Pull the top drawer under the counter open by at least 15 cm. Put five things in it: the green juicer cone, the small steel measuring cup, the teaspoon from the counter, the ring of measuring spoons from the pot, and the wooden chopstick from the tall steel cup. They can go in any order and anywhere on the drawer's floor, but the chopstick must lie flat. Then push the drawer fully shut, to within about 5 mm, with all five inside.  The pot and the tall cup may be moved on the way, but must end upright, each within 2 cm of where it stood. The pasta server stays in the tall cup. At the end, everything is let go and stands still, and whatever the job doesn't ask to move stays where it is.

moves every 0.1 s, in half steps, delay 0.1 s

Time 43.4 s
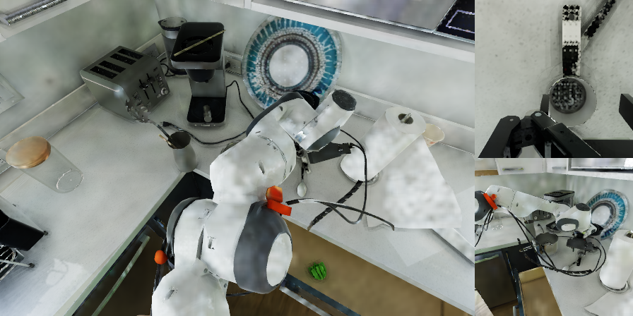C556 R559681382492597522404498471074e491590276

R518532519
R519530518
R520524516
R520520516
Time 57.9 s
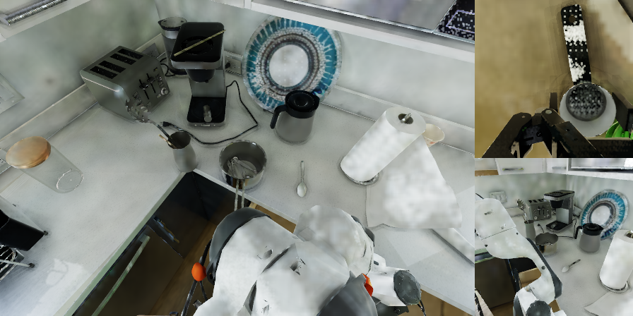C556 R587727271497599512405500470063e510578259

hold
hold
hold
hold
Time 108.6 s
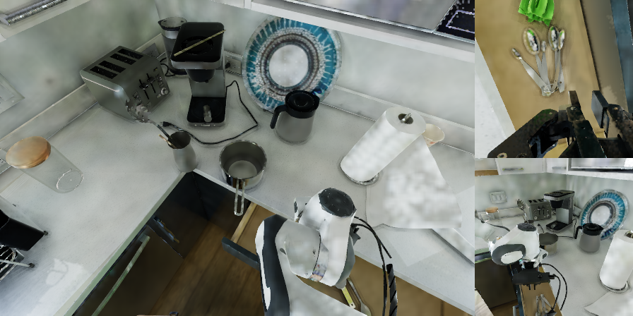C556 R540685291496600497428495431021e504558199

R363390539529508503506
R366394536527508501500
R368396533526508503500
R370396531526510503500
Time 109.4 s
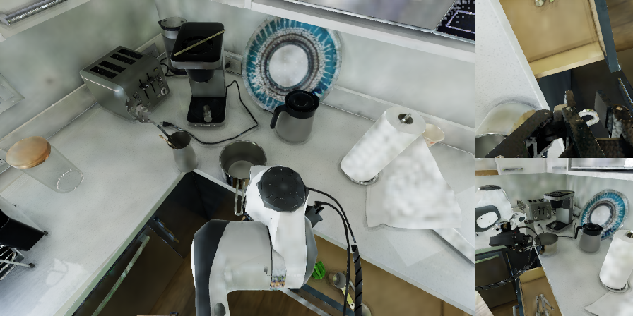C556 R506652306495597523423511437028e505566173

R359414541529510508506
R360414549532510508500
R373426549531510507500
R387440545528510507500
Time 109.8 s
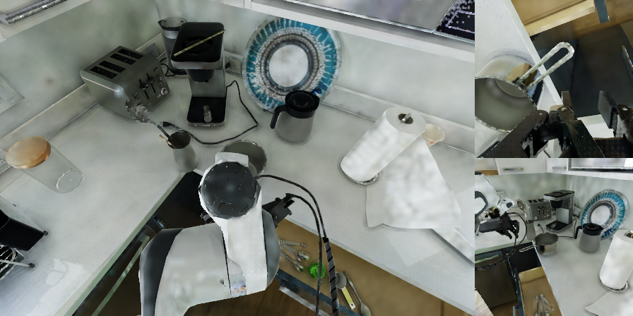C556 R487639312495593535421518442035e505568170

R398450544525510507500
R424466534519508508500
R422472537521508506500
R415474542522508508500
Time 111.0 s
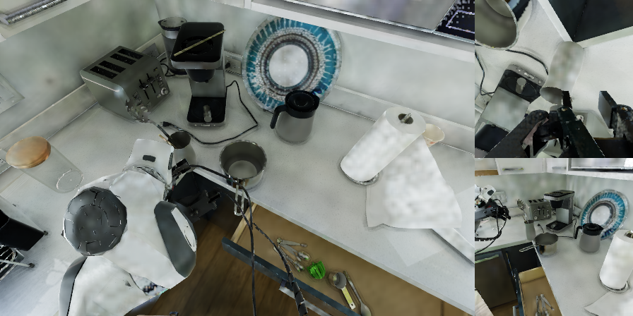C556 R453625327496577563414530458035e494562176

R414494556530510504500
R425498545523508503500
R429504556522506505500
R437502565521504506500
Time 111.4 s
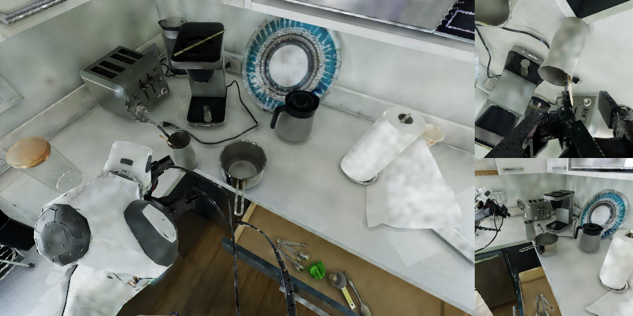C556 R444624334499569572412535466035e483560181

R441502570521504506500
R443506565518502507500
R451506548512500507500
R460506540509498508500
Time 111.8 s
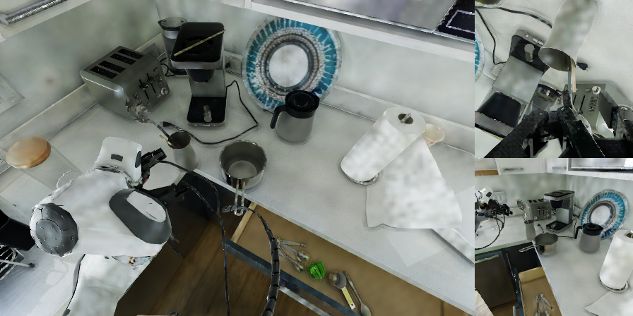C556 R439625343502562578411537472035e473558188

R465504534509498508500e464498535
R469504529508498506500e465500531
R470506525508496506500
R471504520506496505500
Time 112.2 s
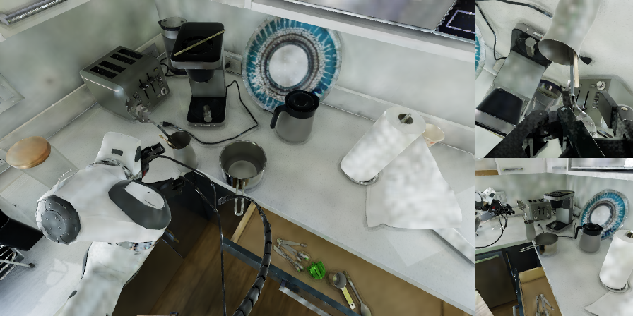C556 R437625348503560580411538475035e468558193

R472504519505496507500
R472504519505496507500
R471504517505496507500
R472504513505494507500
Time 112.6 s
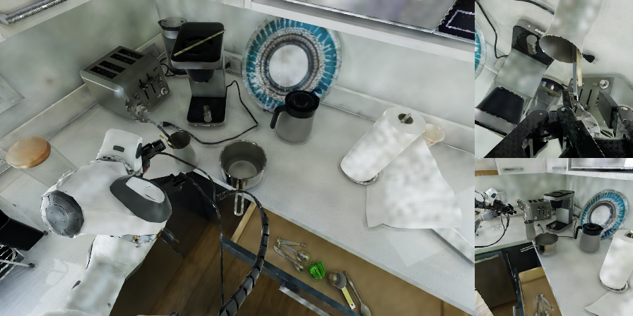C556 R437626351503559581411538476035e465558196

R472504506505494507500
R472502500503494505500
R473502496503494505500
R471500495503494505500
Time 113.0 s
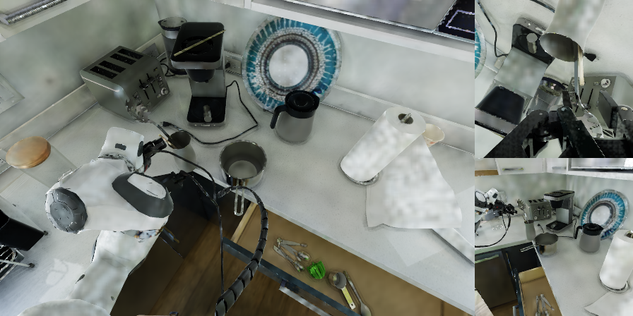C556 R437626353503559581411538476035e464558198

R473500496503494505500
R478502495503496505500
R487502497
R494502498
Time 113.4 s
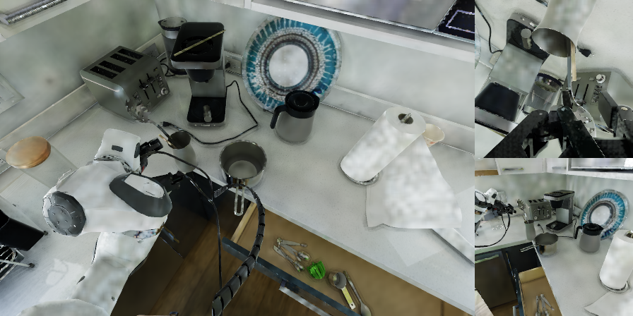C556 R434626353500557582410536475035e464558198

hold
hold
hold
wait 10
R503514515500510500500
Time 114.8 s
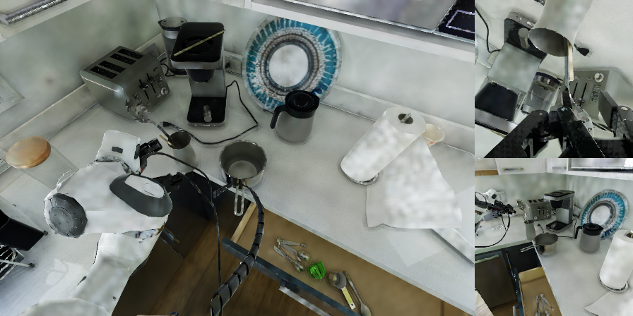C556 R434626352499557582410536474035e463558199

R502528532500518500500
R501542552500528500500
R502542568502532501500
R504526559503528500500
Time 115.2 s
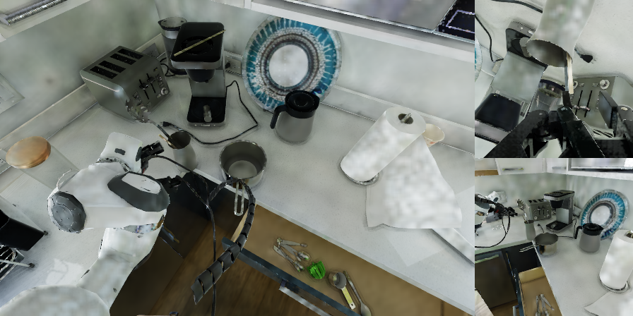C556 R434633356505558581408534481035e457560203

R505512555504520498500
R506502551504512498500
R506500551504508495500
R504498549504506495500
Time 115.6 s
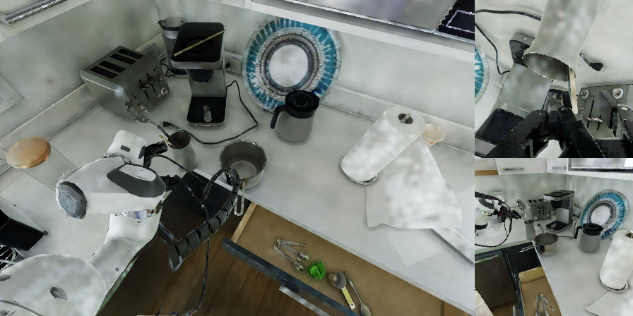C556 R435640362511559580406534489035e450562211

R501492540504504498500
R497488536
R494486533
R491484534
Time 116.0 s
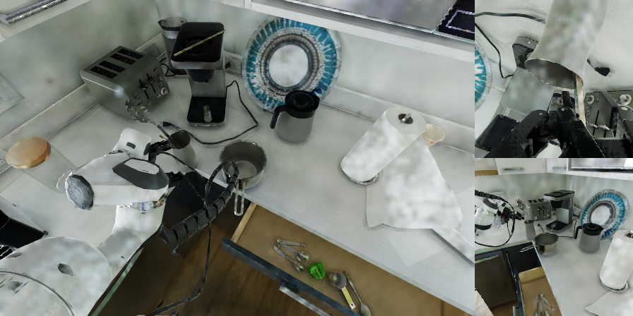C556 R436643367514560579407535490035e448563216

R491482531506500499500
R492480529506500499500
R489480530507500501500
R489480530507498501500
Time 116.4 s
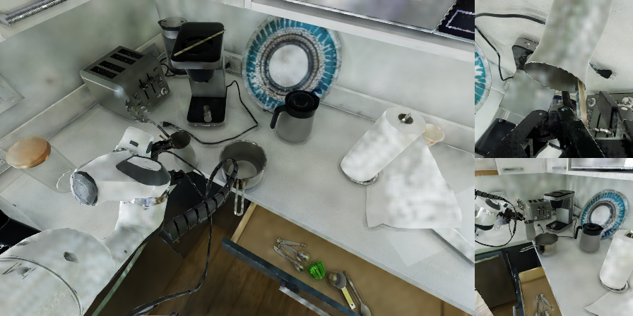C556 R437645369514560579407535491035e447564219

R490478528508498499500
R490474525507500498500
R488472521507500498500
R488470518508500499500
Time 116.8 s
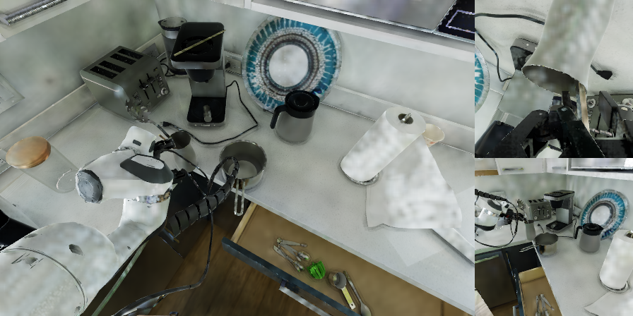C556 R437646371514560579407534490035e447565221

R488468518508500499500
R489468517508500499500
R489468517507500498500
R490472515506500499500
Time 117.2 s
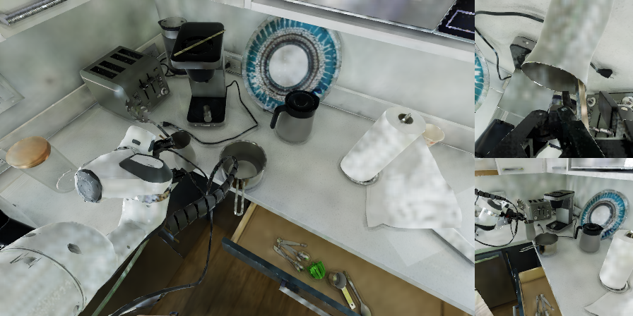C556 R437645371514559579407534490035e446565221

R494482511
R499492504
hold
hold
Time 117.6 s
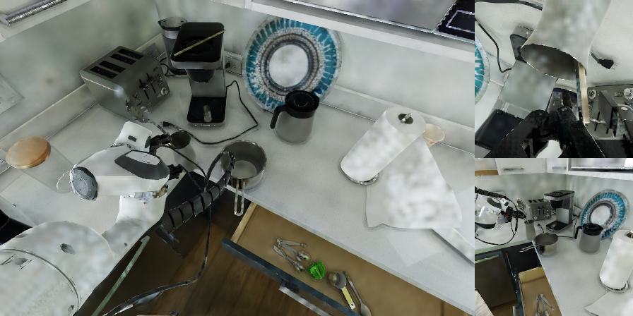C556 R435642373513557581407535491035e446565221

hold
hold
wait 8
R498502499500500500466
R498500499500500500466
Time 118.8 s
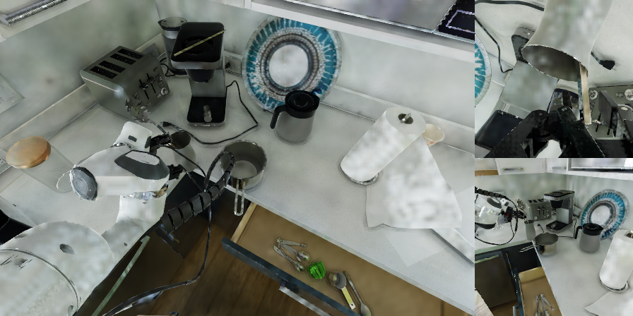C556 R436642373514557581407535491033e445565221

R500500500500500500468
R501500498500500500479
R501500498500500500489
R501500498500500500495
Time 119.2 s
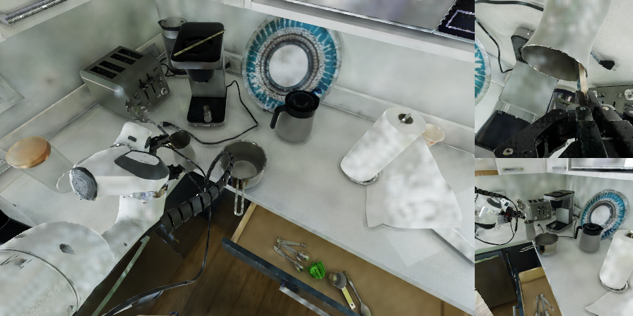C556 R436642373514557581407535491006e445565220

R501500498500500500495
R501500498500500500495
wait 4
R497486497
R493474497
R487460494
R484450495
R481442495
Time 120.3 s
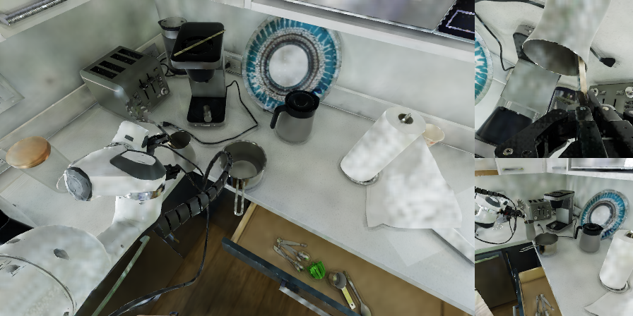C556 R435640372515557581407536493006e446565219

R478436495
R477434497
R475436496494496501495
R475436496494496501495
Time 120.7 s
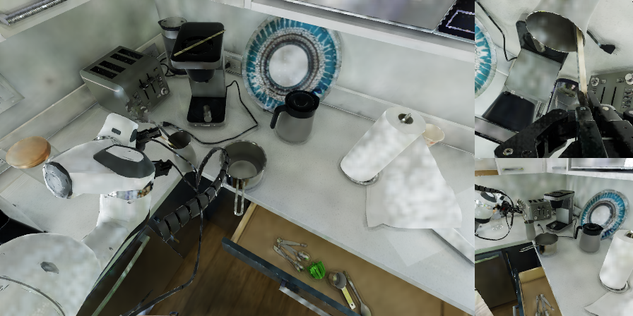C556 R432630371516555582407536494006e451562215

R475438496494496501495
R481428495494496501495
R486418492494496501495
R493402489494496501495
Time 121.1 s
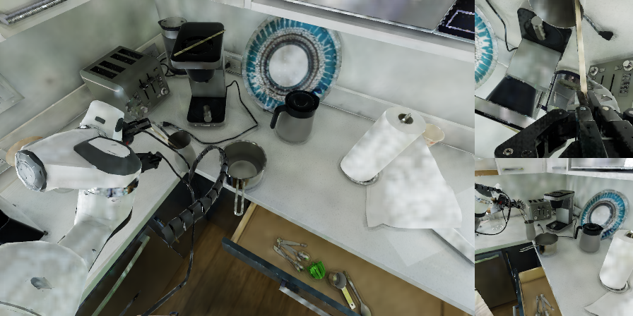C556 R429619370515555582407535494006e456560212

R500394487493496499495
R502402488493496499495
R502414488494496498495
R503448493494496498495
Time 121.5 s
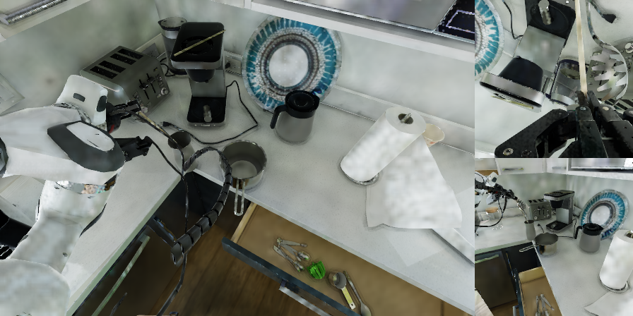C556 R428603368514555582406534493006e460558207

R504478495494498498495
R505498497493498497495
R505506497493498497495
R504506498494498498495
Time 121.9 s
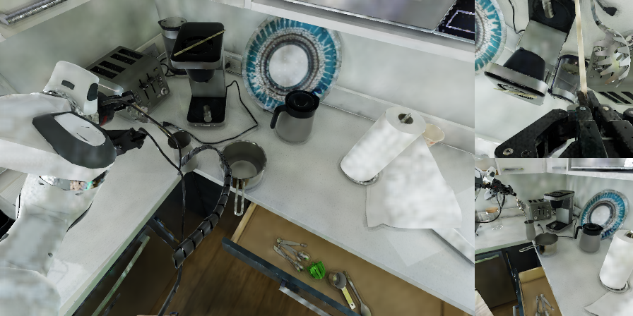C556 R428597367514556582406534493006e461558206

R504506498494498498495
R503504500
hold
hold
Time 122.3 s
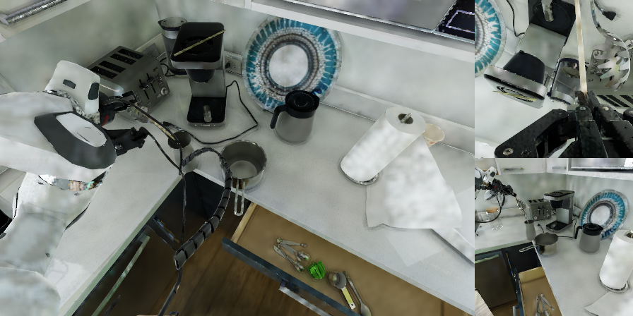C556 R429598367514557581407535492006e461558206

hold
hold
hold
hold
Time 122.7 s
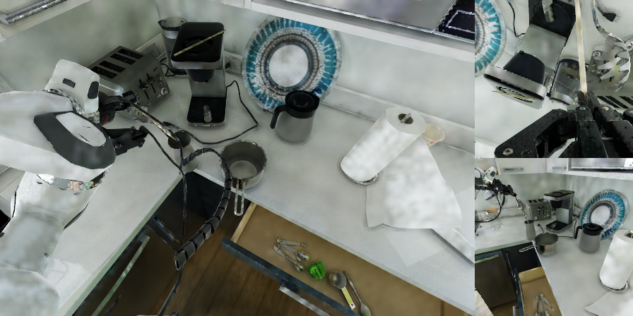C556 R429598367514557581407535492006e462558206

R518506481491496495495
R538510459480494489495
R556514440474490484495
R565518429472490480495
R564520426475490480495
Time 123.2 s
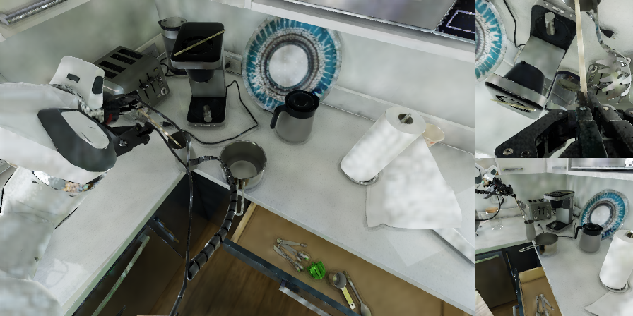C556 R433599362514565575409538484006e465557203

R567518420473492479495
R570518415473492479495
R568516419475492480495
R571516418475490480495
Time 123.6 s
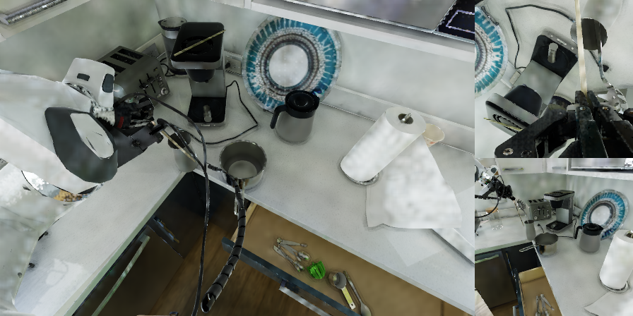C556 R442601353517574564414543473006e468557197

R574518418473490479495
R571520421475492480495
R574520424475492480495
R577522423475492480495
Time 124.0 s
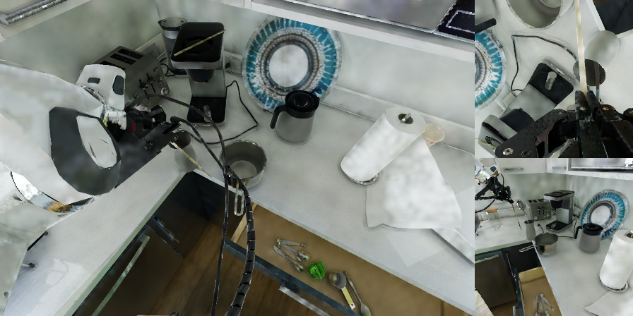C556 R452603342522582554420547462006e470558192

R580524423475492480495
R559518442484494485495
R561520444486494486495
R566524440486494486495
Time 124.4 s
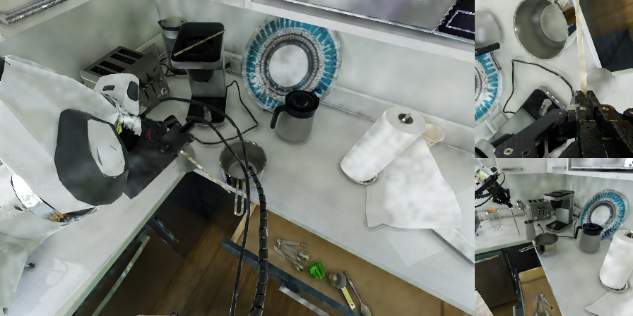C556 R461606333527586544426548452006e471559187

R577528433481494485495
R564520446487496487495
R568522447487496487495
R572524445488496486495
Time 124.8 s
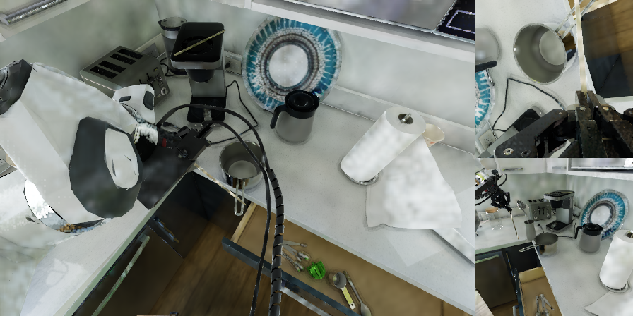C556 R470609326530588536431546444006e472560184

R583530441485494483495
R572522452490496484495
R575524455491496485495
R579526453493496484495
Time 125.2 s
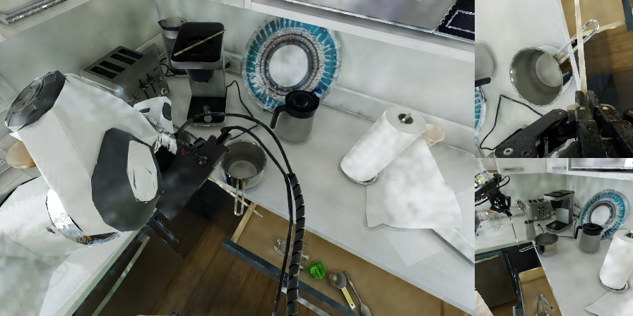C556 R479613319533590528435544438006e473561180

R588532448490496484495
R573526456494498485495
R575528458494498485495
R579530459494498485495
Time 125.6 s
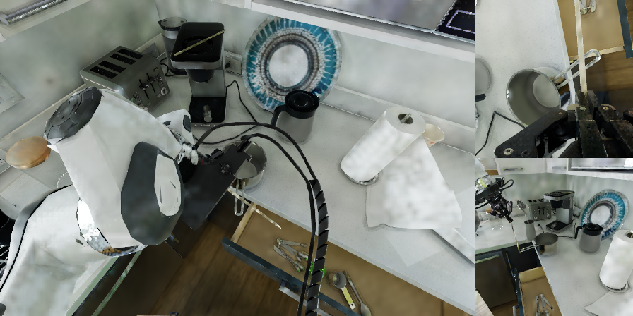C556 R488617313536590523438542433006e474562177

R589534453494498485495
R577526462497498488495
R578528463497498488495
R583530464497498488495
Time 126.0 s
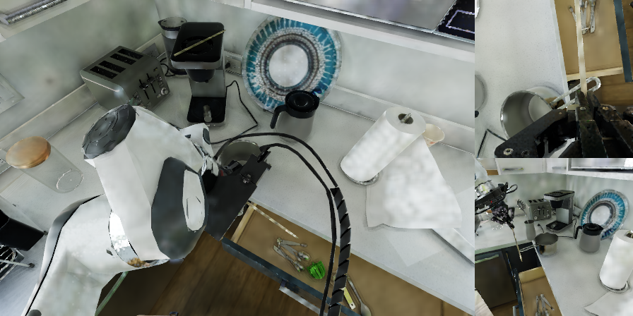C556 R498622308539590518441540430006e474563175

R593536464498498486495
R578530473502498488495
R580532474503498490495
R583534474503496487495
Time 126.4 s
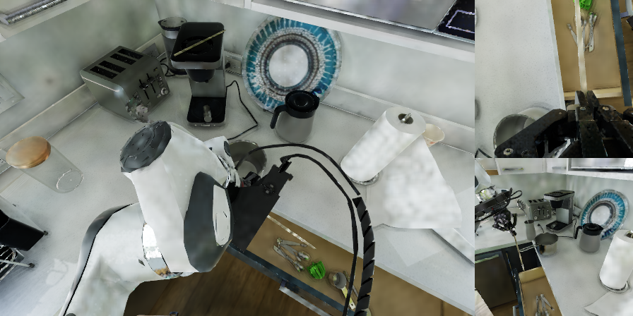C556 R508627302541590514442538427006e475564173

R592538471503496487495
R574530478504496488495
R576532476503496490495
R578532476502496488495
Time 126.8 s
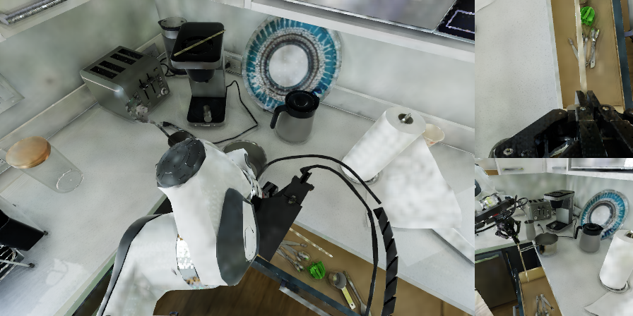C556 R518632298543589511444536425006e475564171

R589536472502496488495
R574530478503496490495
R573532476503496490495
R576532476502496488495
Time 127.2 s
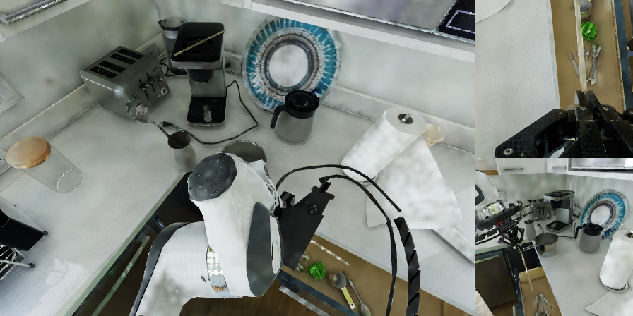C556 R529637294545589509446535424006e474565171

R585536471500496487495
R570530477502496488495
R572534478502496488495
R575536480502494488495
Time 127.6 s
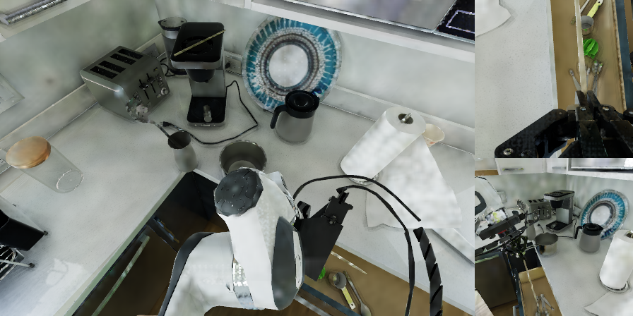C556 R539642289547588507447534422006e473565172

R584542478499494489495
R568536483499496492495
R571538482499496492495
R573540482499494492495e507488523
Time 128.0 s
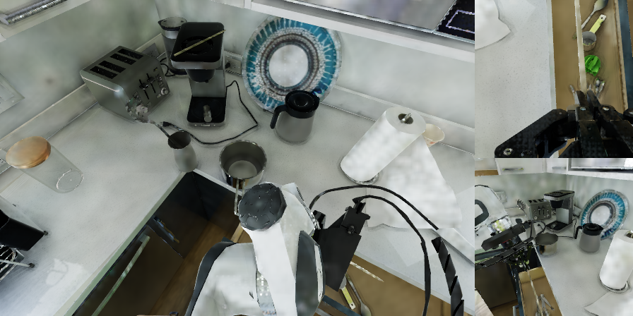C556 R549647285550587505449533421006e473564173

R584544478498494490495e510486529
R567538484499494492495
R567538484499494492495
R569540484499494492495
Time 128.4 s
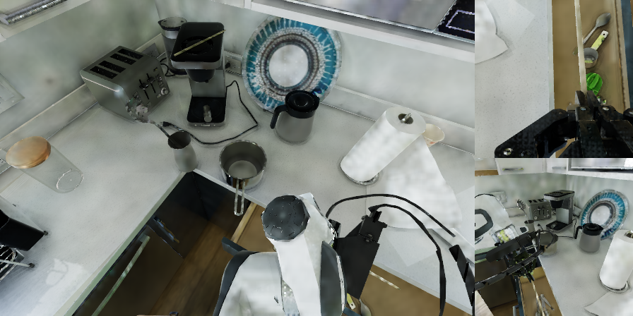C556 R559652281552586502451532419006e475562177

R579544479498494490495
R562538483499494492495
R565540483498494493495
R567542484498494493495
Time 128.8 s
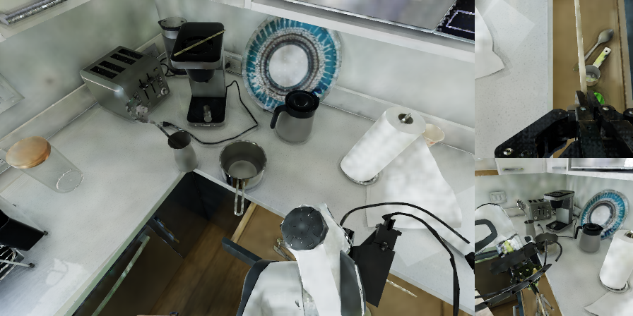C556 R569657277554584500452530417006e476559183

R579544481498494493495
R566534489498494493495
R570536490498494493495
R574536490498492493495
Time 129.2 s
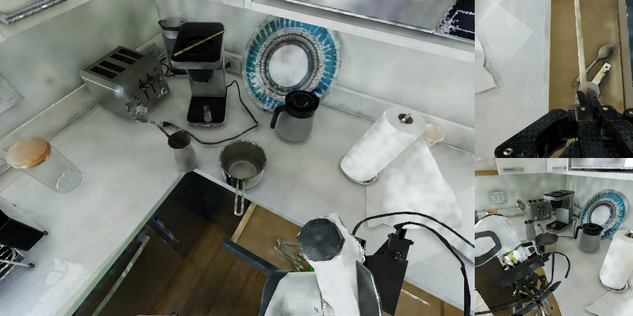C556 R578663272556583497454528416006e479557189

R584542485499492492495
R567536490499494494495
R567540490499496494495
R569540491499496494495
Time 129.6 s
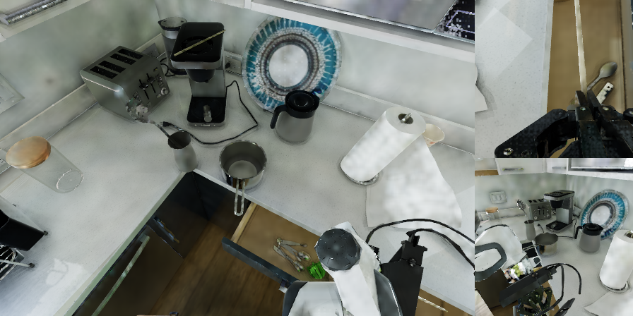C556 R589667268558581495457526414006e484556197

R578544489499496492495
R563538494502496494495
R565544493501496496495
R566548494501496496495
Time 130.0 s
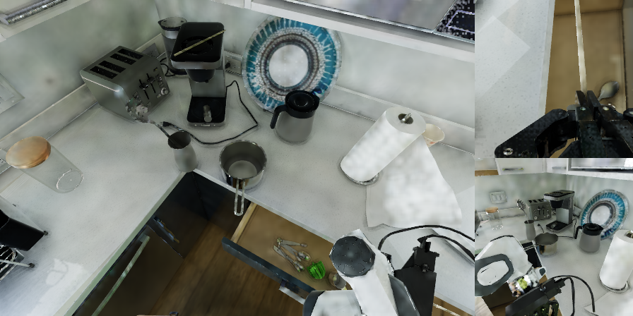C556 R599672264560579493458524412006e491555205

R576552489499496494495
R558544495503496497495
R554556497503496497495
R550568499503494497495
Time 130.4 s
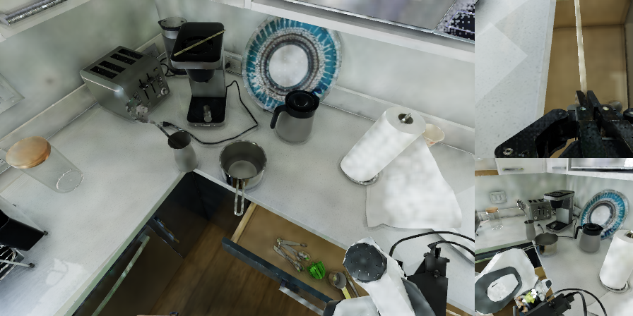C556 R609677260562577490460521411006e498556213

R545572498504494498495
R538588500506496499495
R532600502506496502495
R519588508507498503495
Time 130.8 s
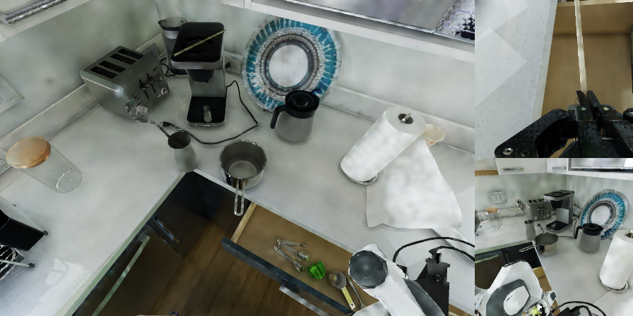C556 R617685257565575489462520410006e507559222

R507596511507498503495
R500600513509498505495
R492610514511498506495
R487618516509498508495
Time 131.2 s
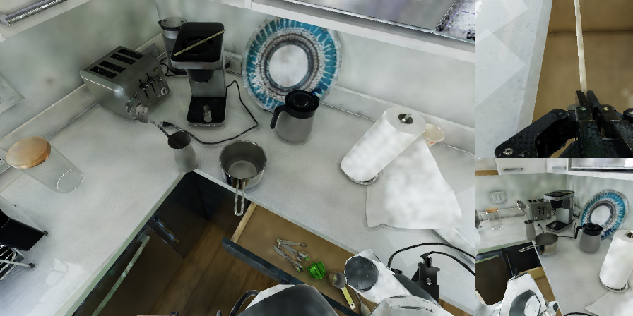C556 R620697256567573488462520409006e515564231

R485620516510498510495
R484614513510498510495
R486594512508500509495
R487580507509500508495
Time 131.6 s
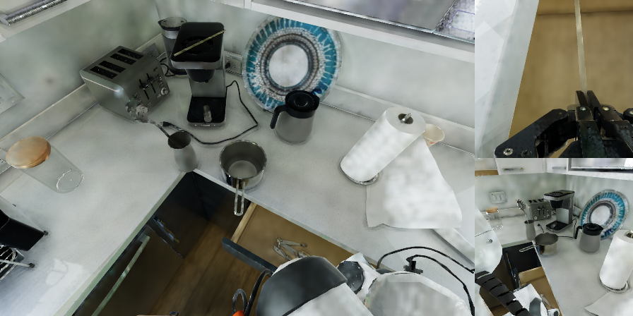C556 R620711257566574490463520409006e523571238

R485568506508500506495
R483558505508500506495
R482552503508502506495
R482542503508502506495
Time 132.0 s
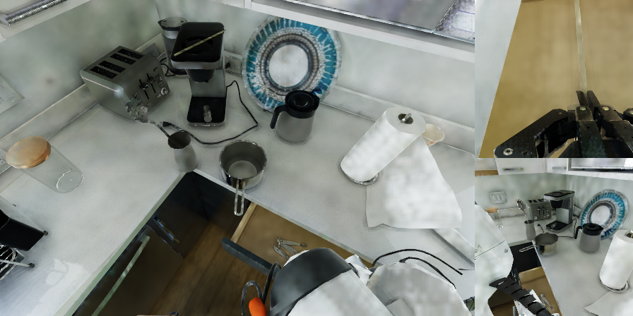C556 R620719257566574490464520409006e528576241

R480538502508502506495
R479536501508500506495
R477536500508500506495
R478536498508500506495
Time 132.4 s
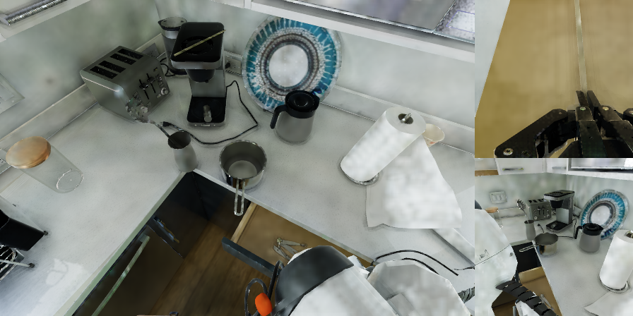C556 R621722258566574490464521409006e530578242

R478538498505502507495
R477532500505502507495e511512506
R476528501507502508495
R476522504508502506495
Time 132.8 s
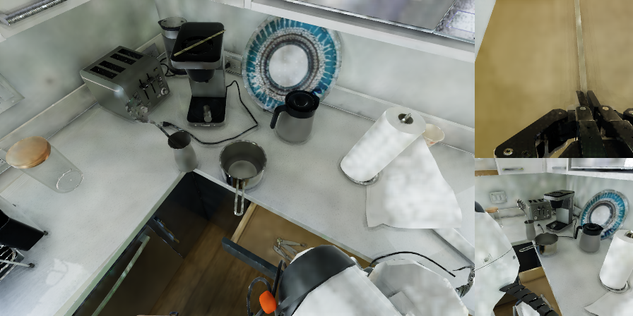C556 R621725257566574490464520409006e531579243

R476518504508500506495
R476518504508500506495
R475518503507500508495
R476516501505502507495
